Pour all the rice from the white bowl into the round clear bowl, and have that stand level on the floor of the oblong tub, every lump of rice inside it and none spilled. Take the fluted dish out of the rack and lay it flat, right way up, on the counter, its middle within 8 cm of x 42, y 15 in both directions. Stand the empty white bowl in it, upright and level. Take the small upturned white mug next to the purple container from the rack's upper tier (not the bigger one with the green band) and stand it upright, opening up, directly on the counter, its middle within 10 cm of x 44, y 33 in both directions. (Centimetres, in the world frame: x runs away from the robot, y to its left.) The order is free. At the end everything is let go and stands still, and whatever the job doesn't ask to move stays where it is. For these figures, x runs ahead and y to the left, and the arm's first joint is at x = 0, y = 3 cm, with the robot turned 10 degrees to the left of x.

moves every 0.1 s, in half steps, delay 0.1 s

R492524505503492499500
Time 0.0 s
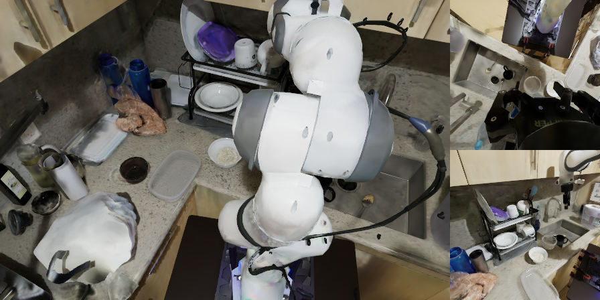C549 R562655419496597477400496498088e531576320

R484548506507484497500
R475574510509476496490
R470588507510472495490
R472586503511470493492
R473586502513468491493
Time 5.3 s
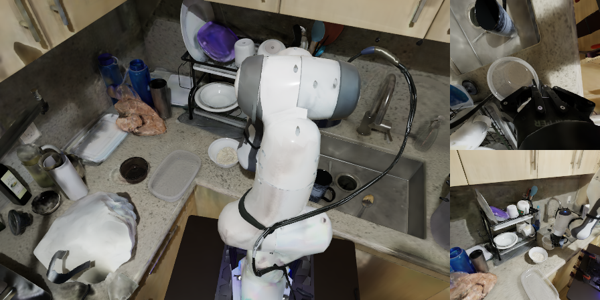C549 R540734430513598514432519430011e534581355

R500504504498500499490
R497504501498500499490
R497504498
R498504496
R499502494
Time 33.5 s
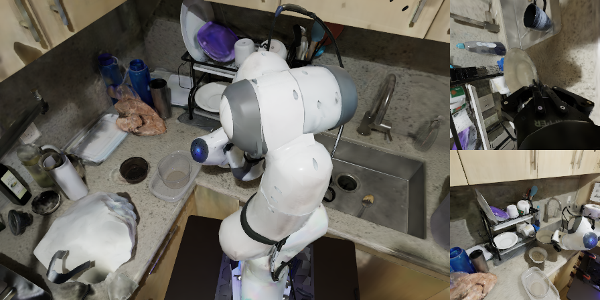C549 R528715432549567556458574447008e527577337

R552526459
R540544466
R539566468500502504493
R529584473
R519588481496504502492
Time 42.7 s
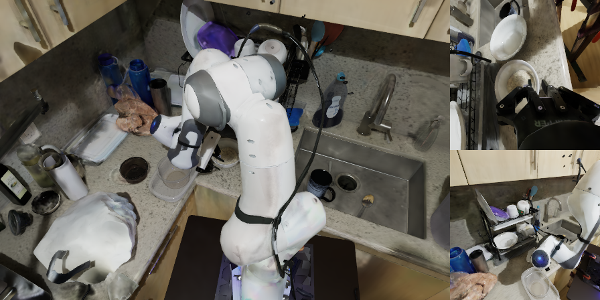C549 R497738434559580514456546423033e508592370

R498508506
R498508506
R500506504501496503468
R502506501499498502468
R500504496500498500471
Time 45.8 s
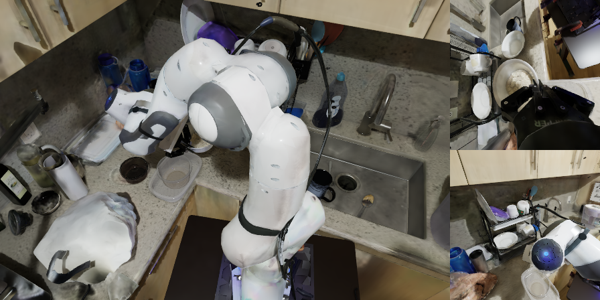C549 R471703424557581516457546423008e510582350

R409492480498510499492
R424492485501508498492
R421494483501508498492
R417494481499508497492
R406494476498508499492
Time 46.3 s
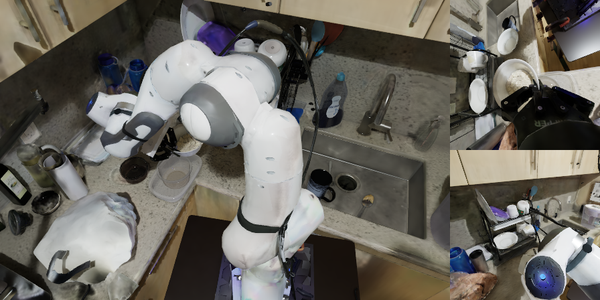C549 R459703420557581515455546423008e505585353

R425494483498508499492
R421494483499508502492
R417494481498508503492
R406492476498510503492
R425492481499508502492
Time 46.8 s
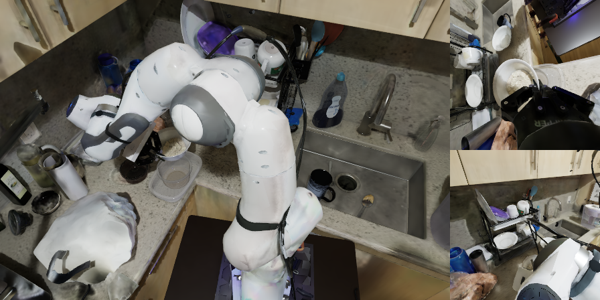C549 R445704415556582514453545424008e499588357

R421492479495508511492
R423492480495508518492
R424490482495508523492
R438490489497506519492
R444490491496506521492
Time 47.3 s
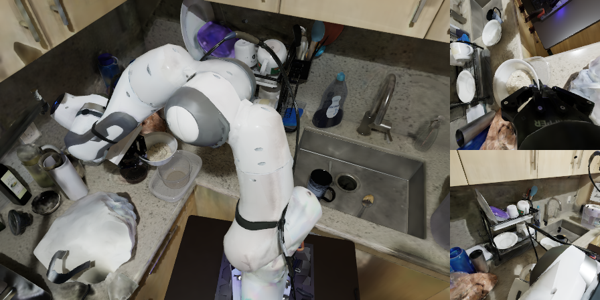C549 R432703410548587511448538424008e497590358

R450490492495506523492
R455488493495506523492
R461484494496504521492
R472482496497502519492
R476482497497502517492
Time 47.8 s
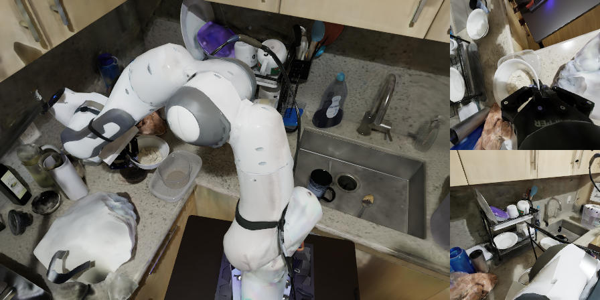C549 R425704408539592507442530424008e497590358

R480482494497500517492
R483484494498500515492
R485484493498500515492
R492484495498498511492
R498484496499498509492
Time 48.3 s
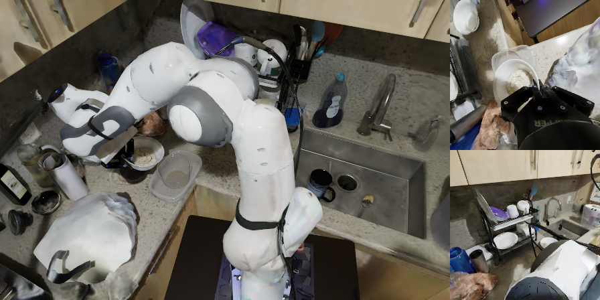C549 R421703407531595505439524424008e498589357

R501484498
R503486499
R502486501
R502486501
R503486502
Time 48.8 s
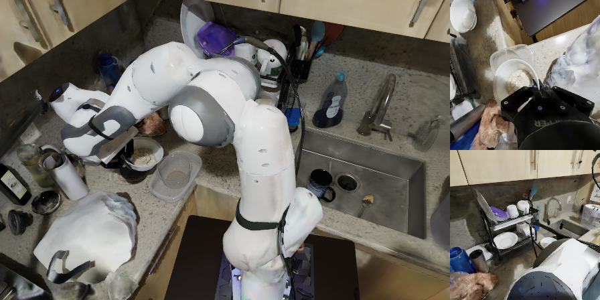C549 R420703407529596505439522424008e499588356

R503490502
R503494502
hold
hold
R499504502
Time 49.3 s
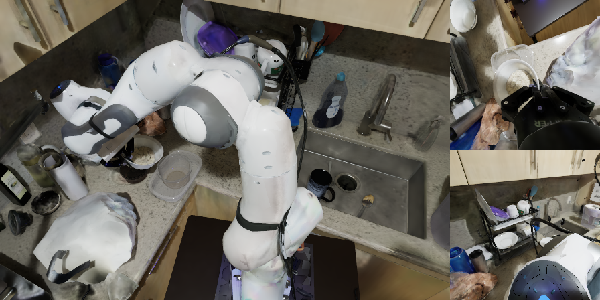C549 R421701407528596505439522424008e500587355

R499504502
hold
R496502500
R496502500
R496502500
R496502500
R499506497497500508492
R502512497495498518492
R511518498493498533492
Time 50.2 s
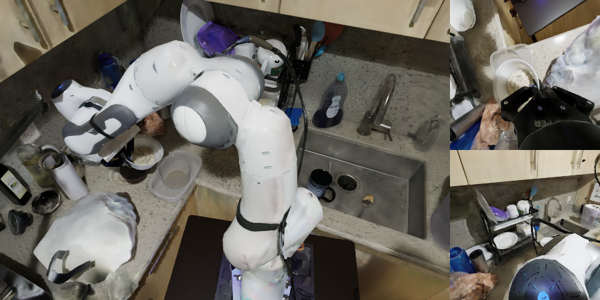C549 R420702406524597504438518423008e502586354

R524520499492498542492
R538506500492498547492
R547494501493498548492
R548482499495500549492
R549476498497500550492
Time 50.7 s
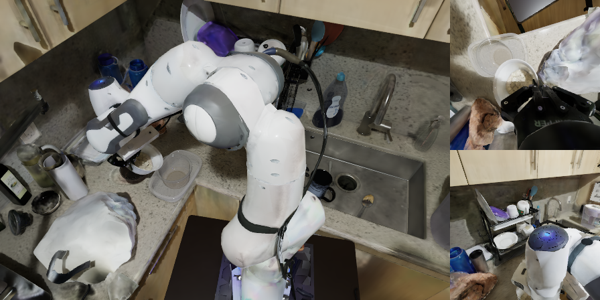C549 R421706408492600495437491423008e509582349

R549474498497500550492
R552474497498500548492
R549476498498500544492
R547480501498500541492
R541484502498498537492
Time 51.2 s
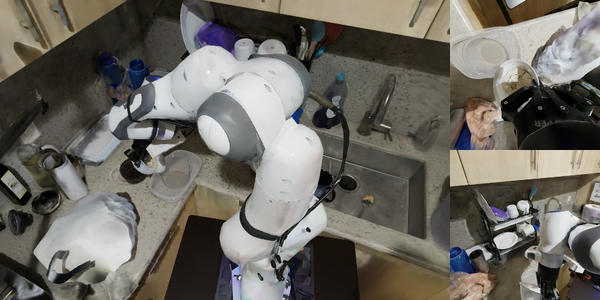C549 R428702408460591490443467425008e515578340

R538486503498498537492
R535486501496498533492
R533484497493498533492
R528482497493496533492
R527482495493496533492
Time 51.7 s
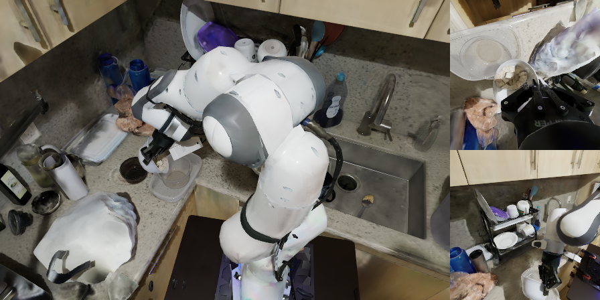C549 R434702410442581489451455426008e518577338

R527482495494496532492
R524482496494498532492
R524482496494498532492
R525482497492498531492
R525484497491498532492
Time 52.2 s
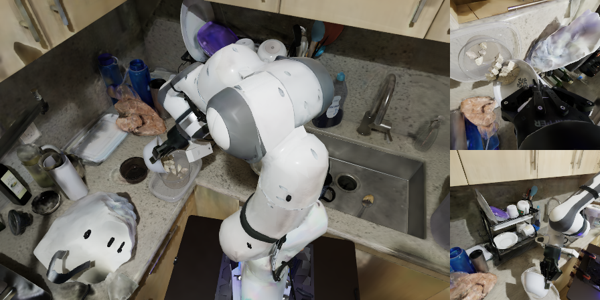C549 R440701410427567486462443427008e521577339

R527486498492498535492
R526490500492498535492
R528494501492498535492
R525498502490498534492
R519500503490498531492
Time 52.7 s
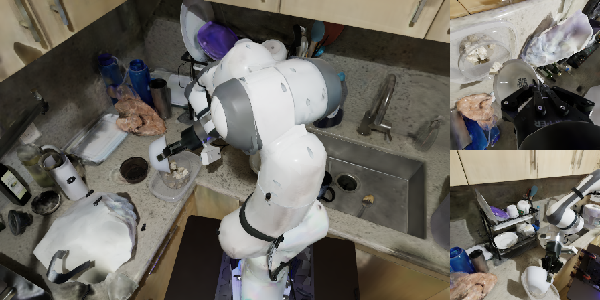C549 R446699411415551485474435429008e523578343

R517500503492498528492
R511500502492498523492
R510498504492496523492
R510496504492496523492
R510494506492498523492
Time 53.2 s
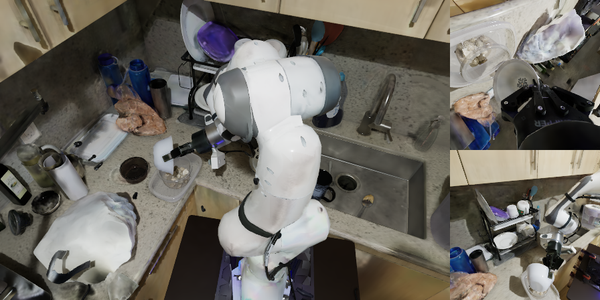C549 R450699411409539483483430431008e524579349

R505496508494498517492
R499496509494498513492
R493494507495498508492
R491492506496498507492
R491492506496498507492
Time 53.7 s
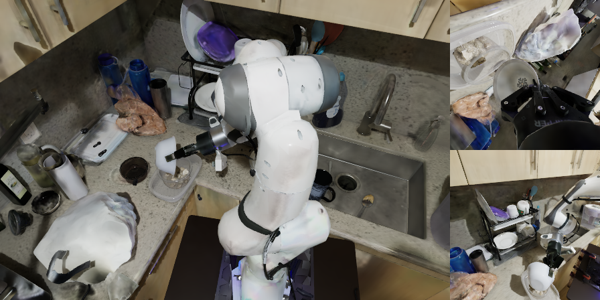C549 R451699411408534483486429431008e525580352

R492492505496498507492
R495496504497498505492
R498500503
hold
hold
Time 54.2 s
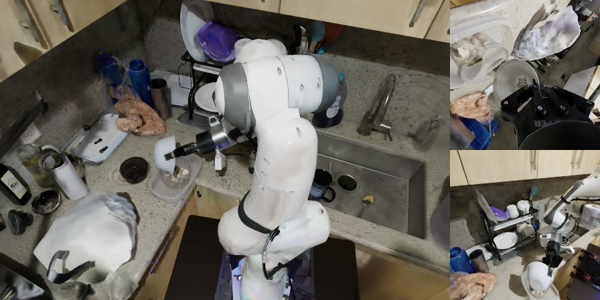C549 R451698412407531482489427432008e525581354

hold
hold
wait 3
R498488496502500489492
R493478496503500481492
R489462495506500464492
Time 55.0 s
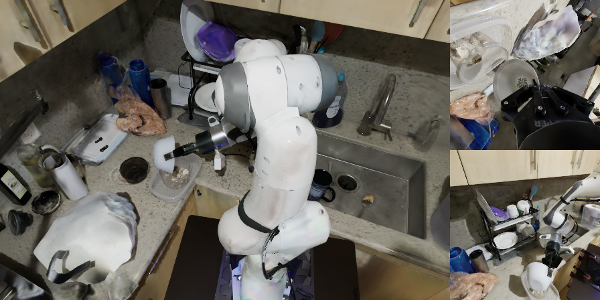C549 R450698412407532482488427432008e524580351

R485448493508500453492
R494442494511502445492
R508444495510504443492
R542466505508508443492
R571490514505512444492
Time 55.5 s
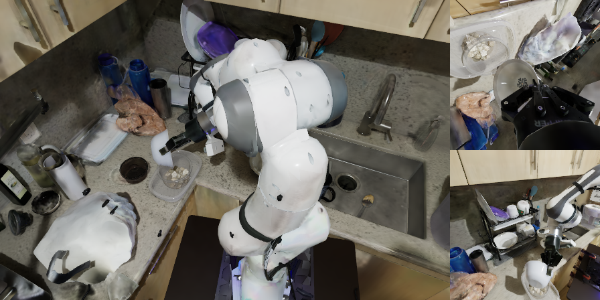C549 R448692413419556481472436429008e524577338

R567504514504512460492
R575514519503514462492
R584520520501514461492
R574518518501512465492
R577514520502512463492
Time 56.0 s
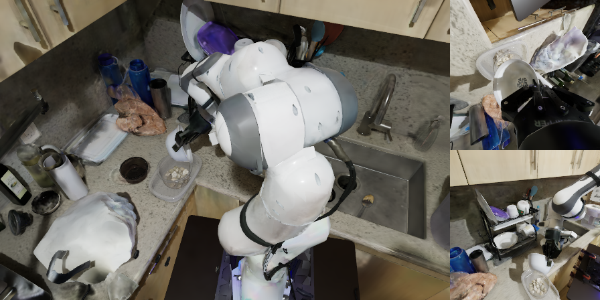C549 R461693416436576485453447430008e525576330

R579512524502514459492
R566508523504512464492
R568504527505512463492
R575506531504512460492
R563502528505512465492
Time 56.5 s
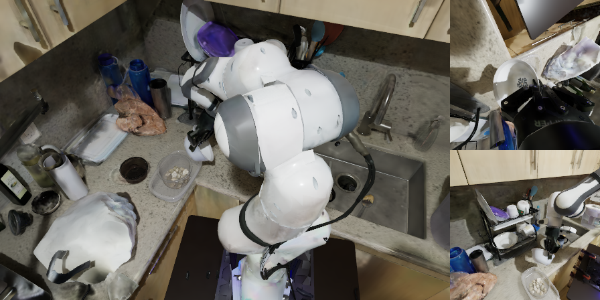C549 R476697420457589487437460433008e525576329

R567504533505512465492
R572506536506512461492
R561504531504510467492
R565506536504512464492
R570512539505512463492
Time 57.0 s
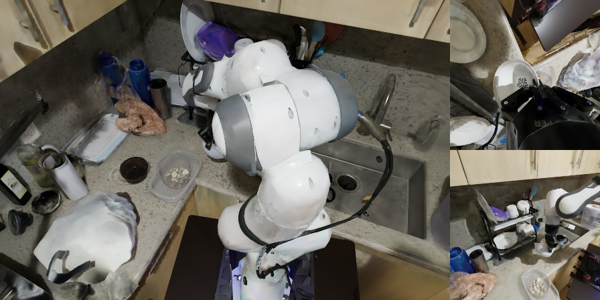C549 R490699424478597489427476436008e524576330

R556512535504510467492
R560516536504510467492
R566522535505510463492
R553518531505510470492
R556524528504510467492
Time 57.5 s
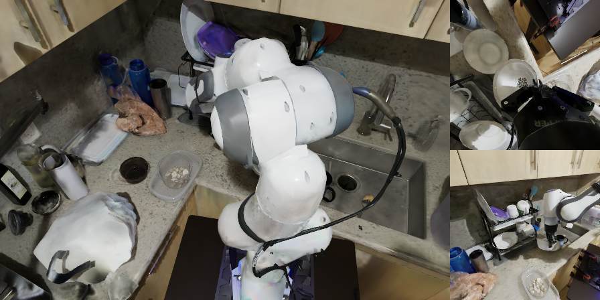C549 R503702427499599490421493439008e524576332

R562528525504510464492
R552524523505508470492
R555530518504508467492
R559534516504508464492
R549530512505508470492
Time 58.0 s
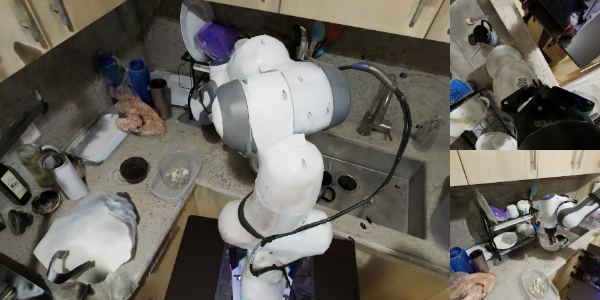C549 R518708429523597490419513443008e524577339

R553536510503508469492
R561538505504508464492
R552532504501508468492
R552542504501508468492
R553548505501508468492
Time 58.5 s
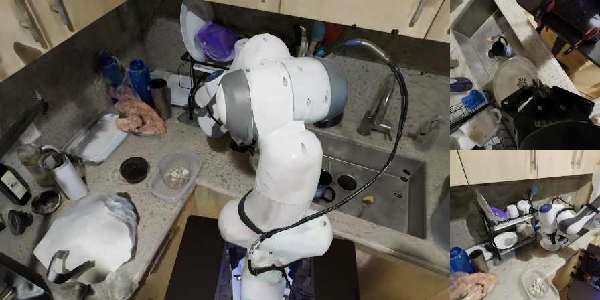C549 R530715428542590489421531447008e526579347

R548548507502508471492
R531562508501506479492
R515566510501504487492
R507566511503502492492
R502562511502502494492
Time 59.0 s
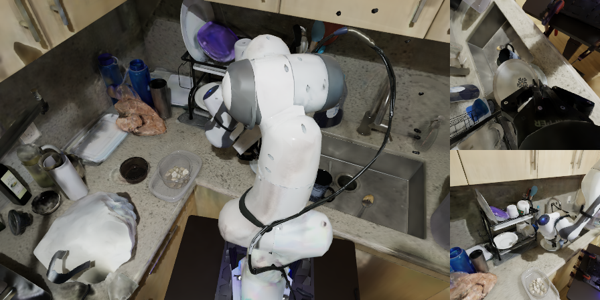C549 R538725427554583487424541450008e528583358

R497552512
R491544514
R489536514
R487532513
R488528511
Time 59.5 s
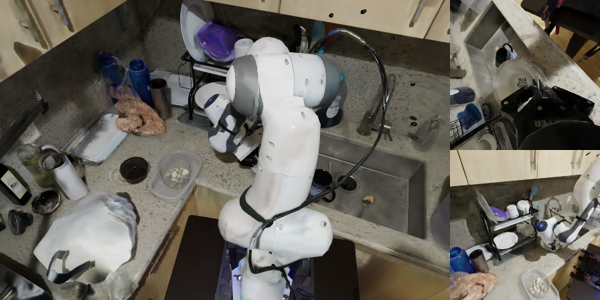C549 R539731427555582485424542450008e530586365

R486528510
R486528510
R486526510
R486520510
R486514510
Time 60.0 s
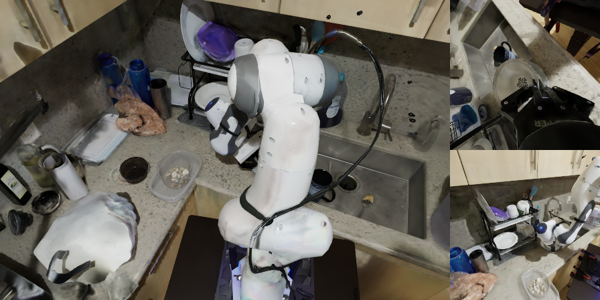C549 R539735427555582485424542450008e530588368

R486510510506498502492
R486508510506498502492
R487506506
R492504502
hold
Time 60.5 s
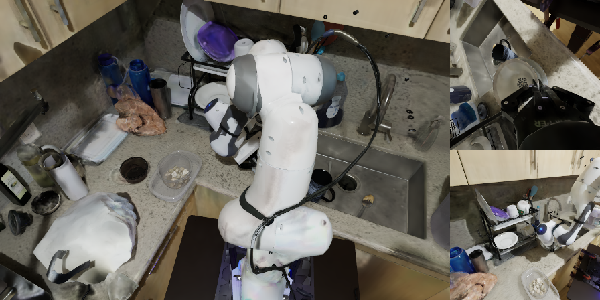C549 R537737428555583488424543451008e530588369

hold
hold
hold
hold
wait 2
R501500498500498500514
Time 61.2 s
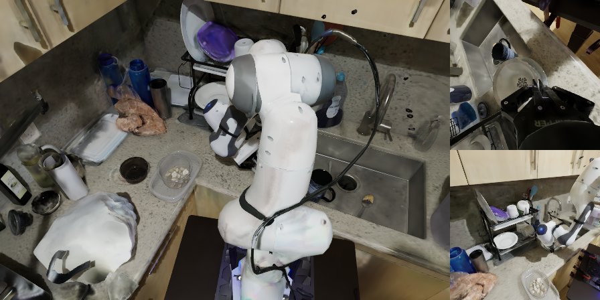C549 R537737429555583488424543451008e529588369

R501500498500498500512
R499500497500500500512
hold
hold
hold
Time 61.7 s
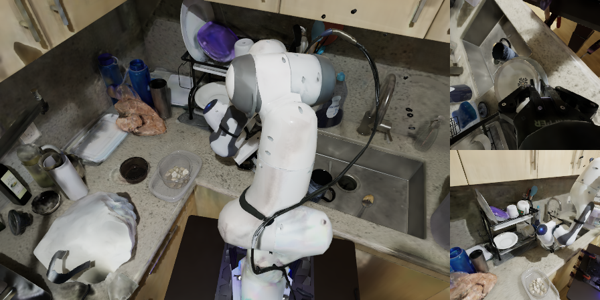C549 R538737428555583488425543451021e529588368

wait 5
R482474503
R467450507
R449412520506502502500
R442376532513504501500
R447356547526506504500
R454348554535510505500
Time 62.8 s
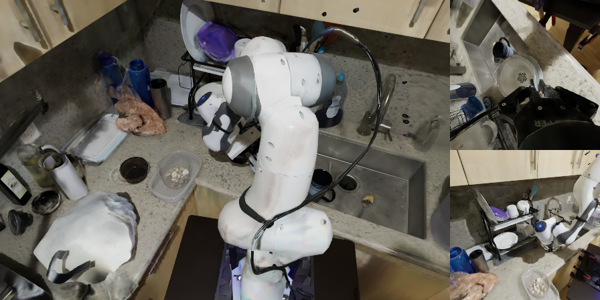C549 R530728432553585492422544455021e527585363

R465348556541512507500
R465354556546514510500
R463360555549516512500
R461366554549516512500
R461368551549516512540
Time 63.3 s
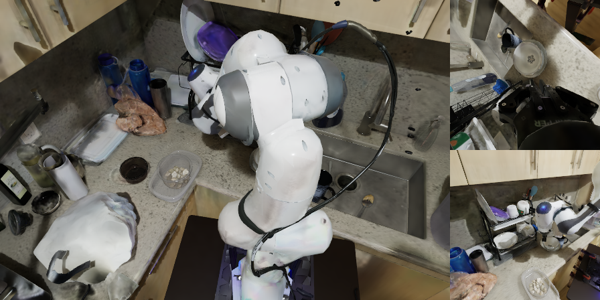C549 R522699446548587515416550477021e524578343

R459370550549516512540
R458370551551516513540
R457368556551516513540
R460368563551516513540
R463366569550516510537
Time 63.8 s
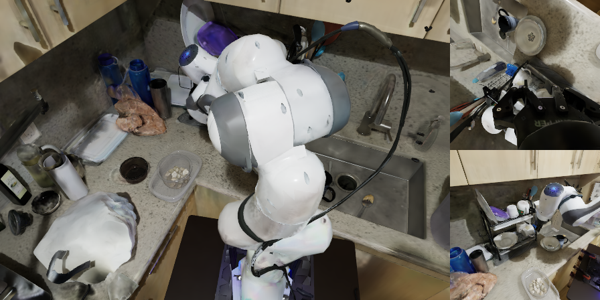C549 R515679456543583535411546500056e522576331

R470376581550516510527
R474384593550516510518
R485408599546514510509
R496430604540512508500
R499448606535512508500
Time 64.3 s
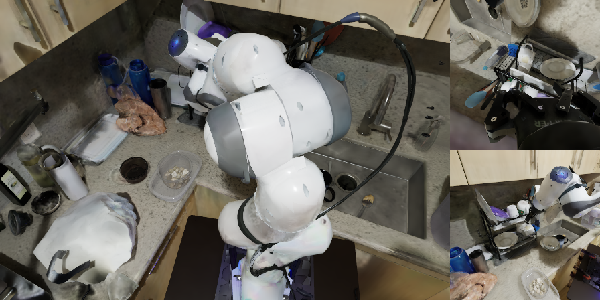C549 R510656470543569558410535524088e521576328

R504468614531510508500
R506482622528510508500
R508490626527508510500
R506496603519506507500
R507498601516504508500
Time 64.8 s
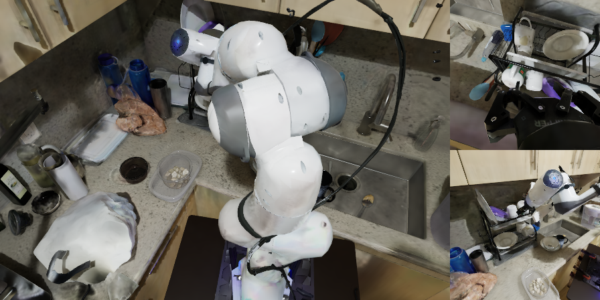C549 R512652487544559567410526536088e523577338

R506496596517504506500
R505494593517504506500
R506496587516504505500
R507498575512504503500
R508498566511504502500
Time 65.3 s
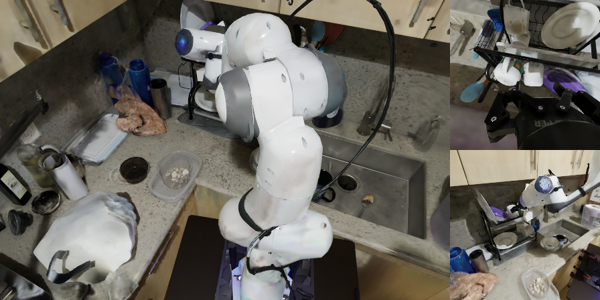C549 R513652499544554572410519540088e525579349

R510498556509504501500
R511496550507504500500
R513496544507504500500
R514496542506504499500
R512496541506504499500
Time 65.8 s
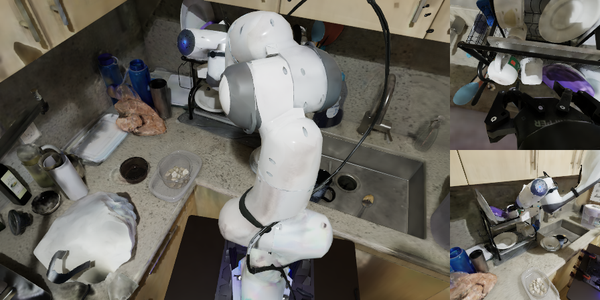C549 R513652505543551574410516541088e526581354

R513496539506504499500
R512498534504504498500
R512498529
R511498524
R510496521
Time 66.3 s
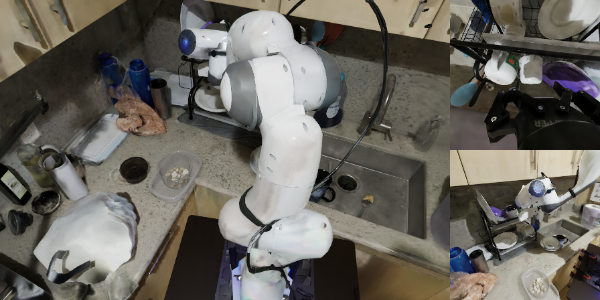C549 R513652507543550575410515542088e527582356

R510496518
R510496518
R506498516
R504500512
R500502507
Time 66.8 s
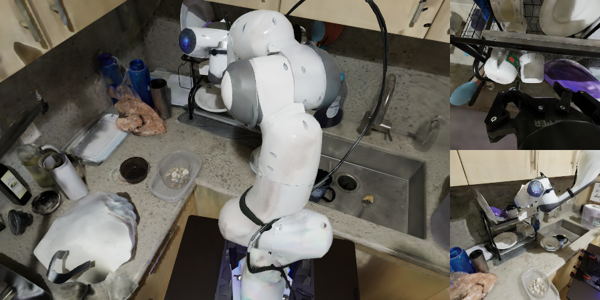C549 R515651509545549575411515543088e527582358

hold
hold
R498498496
R499498497
R500498496
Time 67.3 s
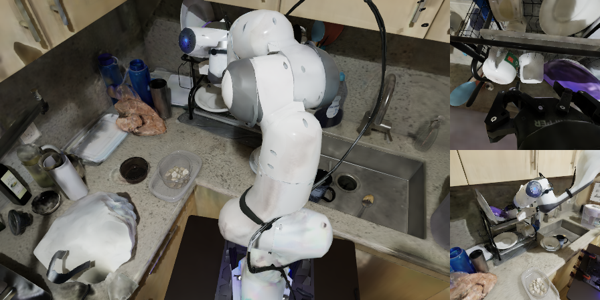C549 R515652510545549575411515543088e527583359

R502498497
R502498497
R502498497
R500498496
R500498496
R509506508
R519512519
R526520530
R526528540
R521534549
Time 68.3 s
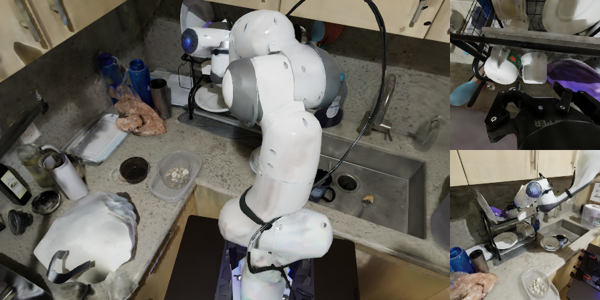C549 R518652511546549574412517544088e528584360

R518538554
R516538557
R516538557
R516536557
R514534556
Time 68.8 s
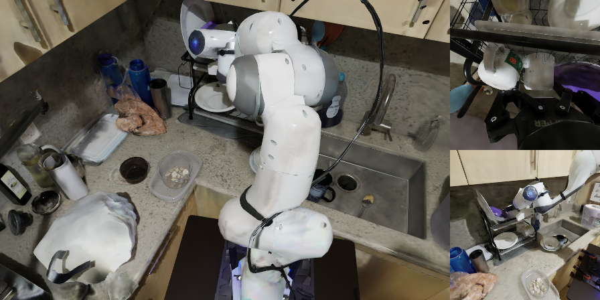C549 R523657518547549574412518544088e530587367

R508526543
R506522532
R503516521
R501512517
R499508513
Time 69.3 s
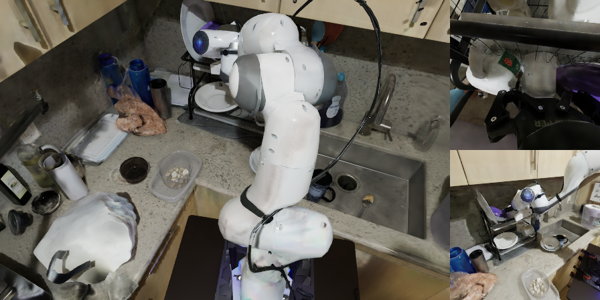C549 R525660522547549574412517544088e531590371

R500508512
R498508511
R497506508
R497504505500500500460
R499502502500500500460
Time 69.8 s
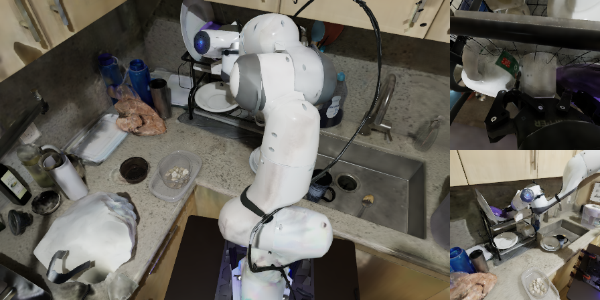C549 R525661524545549574411517543087e531590372

R500500500500500500460
R501500498500500500460
R501500498500500500460
R501500498500500500460
hold
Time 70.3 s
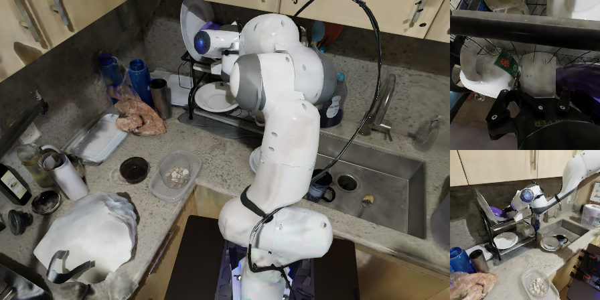C549 R524661524545549574411516543082e531591373

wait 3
R497496501497500493490
R494492501495500485490
R492486502492500479490
R489482502491502473490
R486478503490502470490
R485474505489502469490
R486462503492502471490
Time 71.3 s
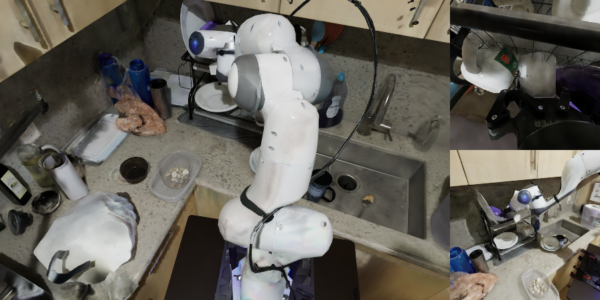C549 R523660524551547573414528542082e530591374

R486450503493500474490
R484438492499500483490
R484428480505500492490
R485420453511500505490
R486412425516500515490
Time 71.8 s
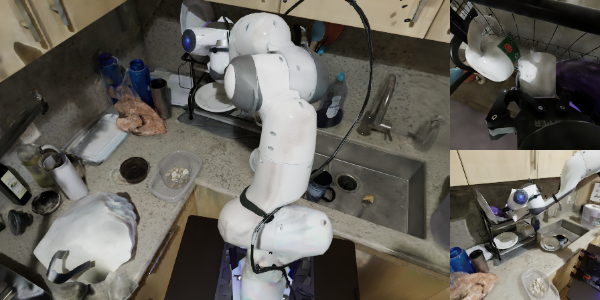C549 R521655525553543573416534542082e529591373

R488418410516500520490
R498432399513502520490
R507454414506502513490
R508474434502504508490
R508486453
